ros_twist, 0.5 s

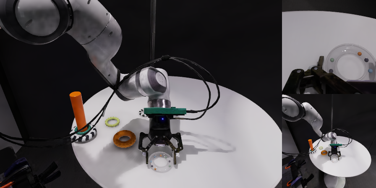R 532 -216 13, -56 -56 -61, -72 70 1, 87. Camera 186 -486 525, 60 63 -49, 72 -69 -1

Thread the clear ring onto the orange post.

twist: {linear: {x: -0.018, y: 0.068, z: 0.221}, angular: {x: -0.01, y: 0.00, z: 0.30}}
gripper: {position: 0.046}
